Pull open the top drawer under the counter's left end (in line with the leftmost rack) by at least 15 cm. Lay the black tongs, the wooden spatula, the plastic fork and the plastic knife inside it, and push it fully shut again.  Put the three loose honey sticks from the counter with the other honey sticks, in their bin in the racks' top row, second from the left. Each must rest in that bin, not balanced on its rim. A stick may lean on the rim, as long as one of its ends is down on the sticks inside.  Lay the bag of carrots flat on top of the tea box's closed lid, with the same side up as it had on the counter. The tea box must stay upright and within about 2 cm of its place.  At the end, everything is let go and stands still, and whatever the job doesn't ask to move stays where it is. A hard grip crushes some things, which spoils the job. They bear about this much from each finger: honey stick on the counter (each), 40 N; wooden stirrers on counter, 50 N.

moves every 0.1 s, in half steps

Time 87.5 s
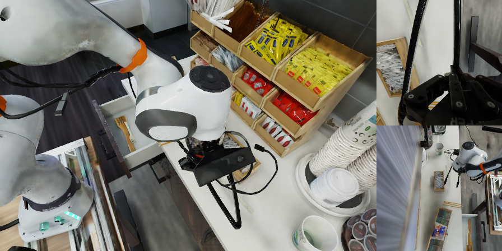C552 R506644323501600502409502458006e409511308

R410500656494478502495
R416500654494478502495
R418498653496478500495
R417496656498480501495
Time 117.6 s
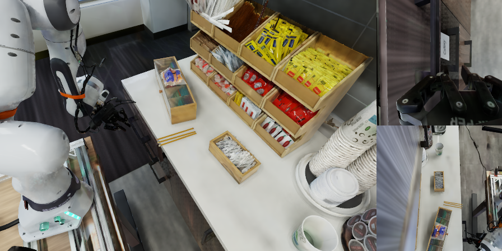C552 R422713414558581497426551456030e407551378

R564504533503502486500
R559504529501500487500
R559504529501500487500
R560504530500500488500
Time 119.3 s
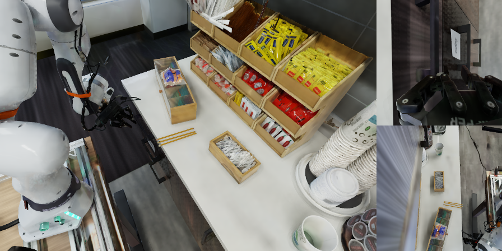C552 R427711419561579499428555459030e408549377

R488344460511520510500
R504312455515530516500
R517296449517534522500
R525294446517534527500
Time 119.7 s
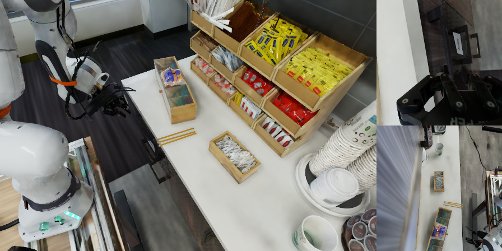C552 R426687418555584499419553474030e409532361

R530296440518534529500
R531302437519532530500
R552318426521530529500
R573334417521530529500
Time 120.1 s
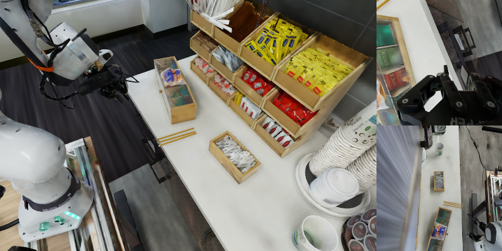C552 R432660413542591500409542496030e408515333

R606374406523530528500
R629406398523530528500
R644440395524530530500
R649460395522530531500
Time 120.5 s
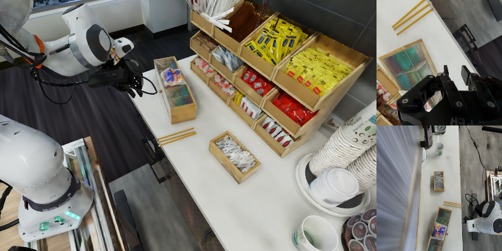C552 R451645400529595505405528516030e405511309

R650470401522530531500
R649474406524530530500
R646502416523534528500
R640530422523538525500
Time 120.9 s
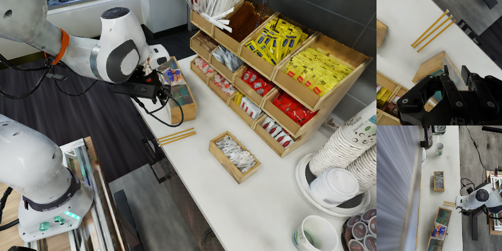C552 R474641386517598514407511536030e408512301

R603582446518552517500
R572626468513564509500
R537646488506564506500
R517652496500562504500
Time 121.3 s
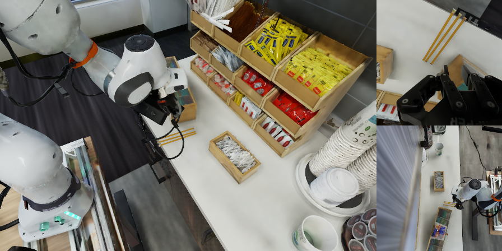C552 R484654381516597520422499563030e415512311

R513628499503562493500
R518604498506564484500
R515584497510568475500
R513574494515572471500
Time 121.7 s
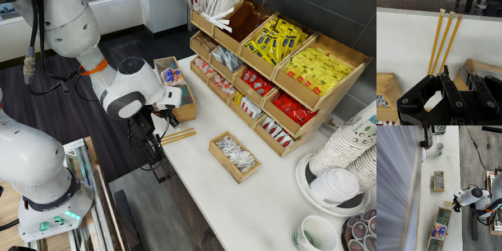C552 R485667382529594519447499585030e421517332

R509556492508552478500
R507542493501532487500
R511528491498516494500
R516514495498508497500
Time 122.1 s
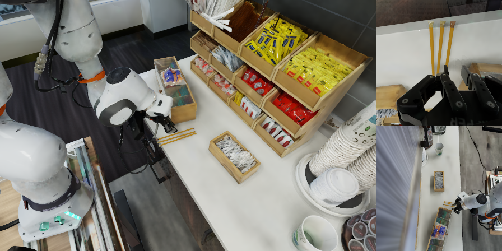C552 R484672381538591516462499592030e421522344

R517508496
R514508496
R512510497
R507510496
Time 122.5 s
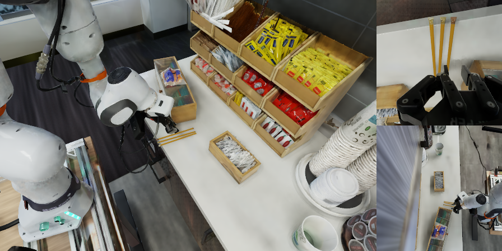C552 R486672381539591516464499593030e421522345

R503510498
R501506497
hold
hold
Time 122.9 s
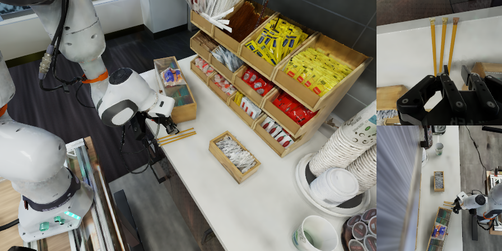C552 R486673381540591514464501593030e422523347

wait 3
R498496501
R497496502
R497496502
R498496501
R498496501
R498496501
hold
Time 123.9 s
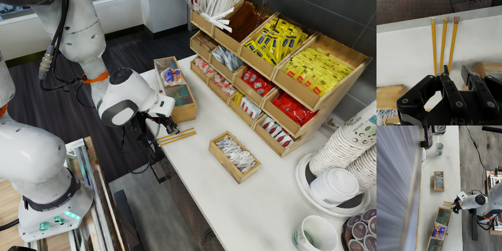C552 R486673381540591515463501593030e422523347

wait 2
R496502498
R496502498
R495502496
R509502492
R523500488
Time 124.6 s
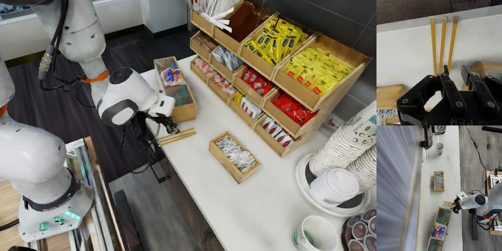C552 R487673381539591515464501593030e422523346

R523500488
R517500494
R511500502
R505502508
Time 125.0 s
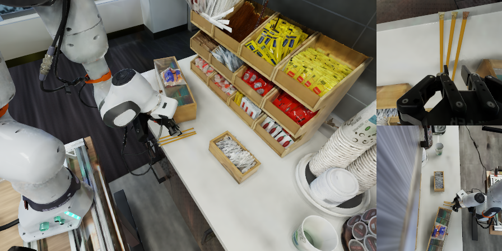C552 R489673379540591514465501594030e423523345

R504502509
R504502509
R504502507
R503502505
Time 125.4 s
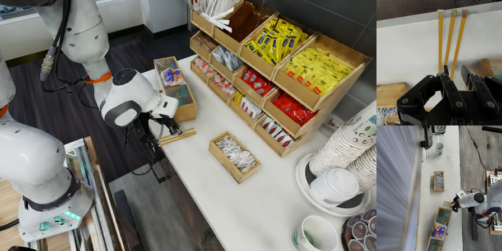C552 R489673380539591515463501593030e424523345

hold
hold
hold
hold
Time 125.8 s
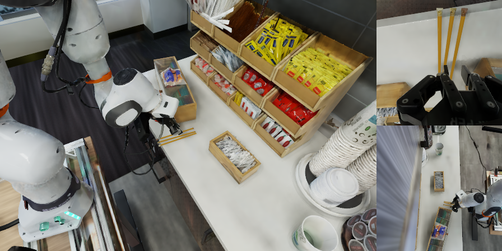C552 R489672380539591515463501593030e424523345

hold
hold
R500506500
R501510502
R503516501
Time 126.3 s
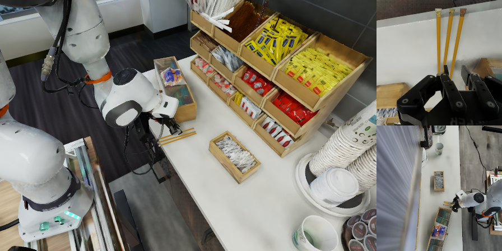C552 R489673380539591515463500593030e424523345

R504522500
R506520498
R507520500
R507520500
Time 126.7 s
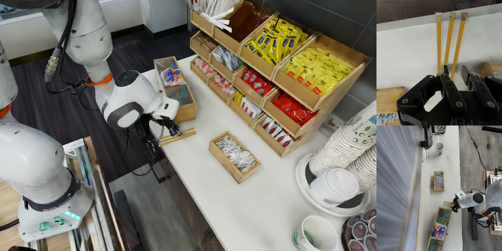C552 R489675380537592514464500593030e426524346

R507522503
R508522502
R500500500500500500500
R500500500
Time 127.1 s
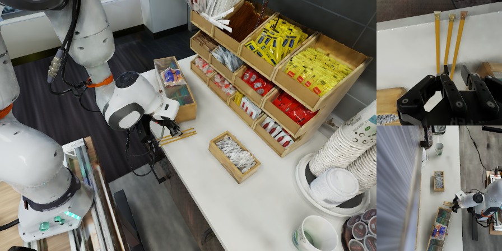C552 R489676380538591515463500593030e426525347

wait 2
R498488497499500498500
R498476494
R498476494
R497478495
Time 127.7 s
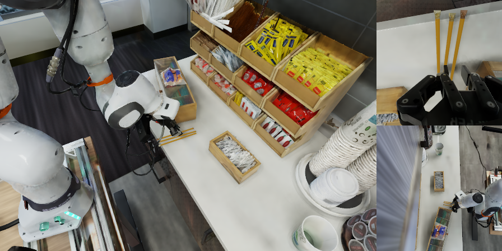C552 R489675380538591515464500593030e426524347

R497482495
R497484495
R497484495
R497484495
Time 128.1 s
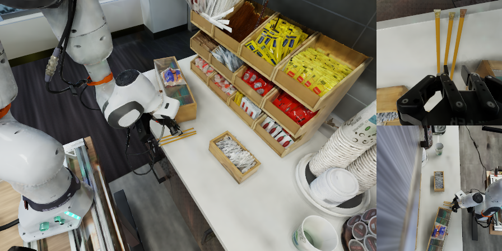C552 R489674380538591515464500593030e425524346

R497486495
R497492495
R497496495
R498500494
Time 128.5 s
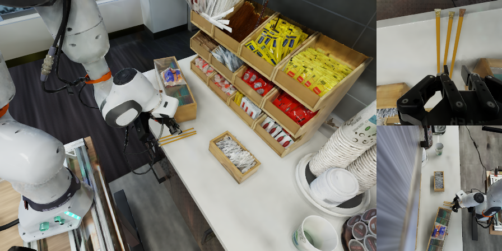C552 R489672380539591515463500593030e424523345

R500502496
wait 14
R504506502
R507510503
R507516503
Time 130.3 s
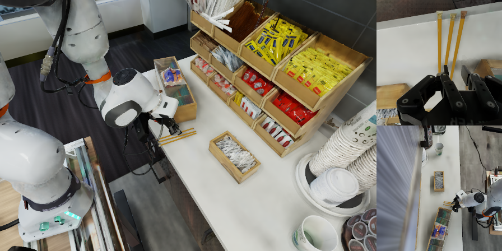C552 R489673379539591515463500593030e424523345

R507522503
R507526503
R506528506
R507522507
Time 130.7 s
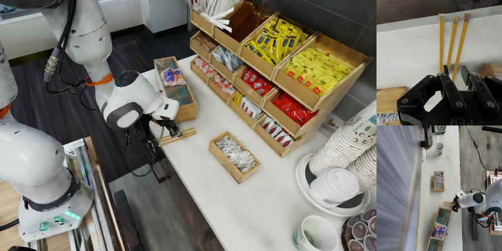C552 R489675379538592513463501593030e425524346

R505520508
R505520508
R504522509
R505524508
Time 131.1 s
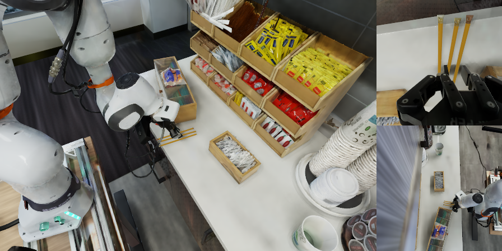C552 R489677379538591514463501593030e427526348

R500500500500500500500
R500500500
hold
hold
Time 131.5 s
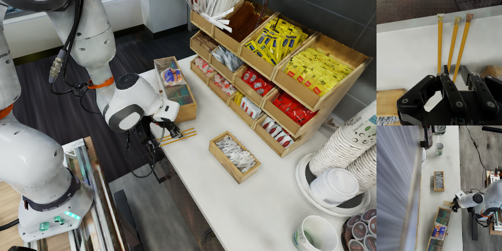C552 R489677379538591514463501593030e427526348

R500500500500500500470
R500500500500500500470
R499502498500500500474
R499502498500500500484
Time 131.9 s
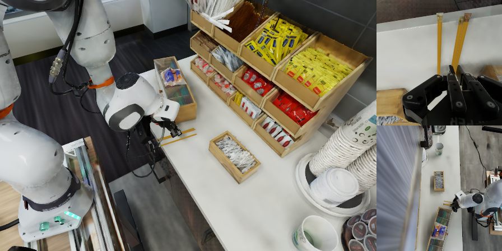C552 R489677379538591514463501593011e427526348

R499502498500500500490
R499502498500500500490
R499502498500500500490
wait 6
R497482499
R497462499
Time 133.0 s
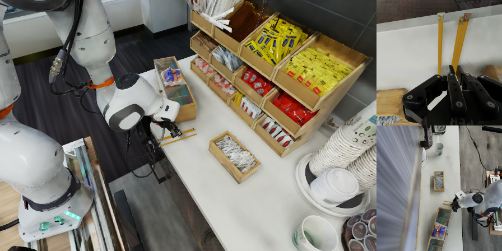C552 R490677379539591513463502593011e426526348

R497462499
R495464503
R492472505
R494478502
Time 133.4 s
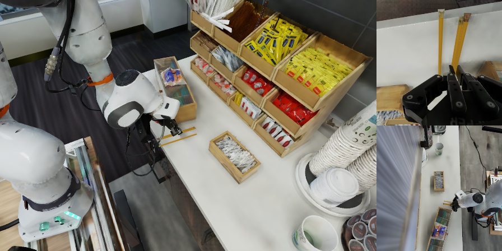C552 R490674379539591513463502593011e424524347

R496480500
R496484500
R497488502
R497492502
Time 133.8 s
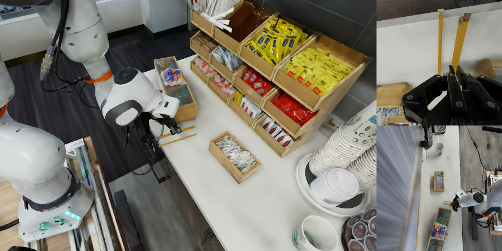C552 R489672379538591514463501593011e423522345

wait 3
R503504501
R504504500
R504504500
R504504500
R503504501
R503504501
R503504501
R503504501
R503504501
R503504501
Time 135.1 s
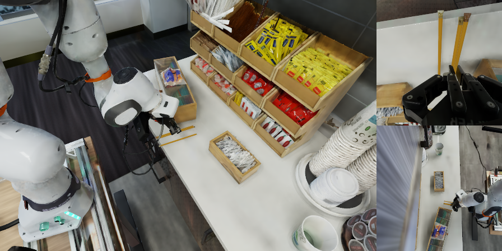C552 R489672379538591514463501593011e423522344

R504502502
R504500502
R505498504
R502498503
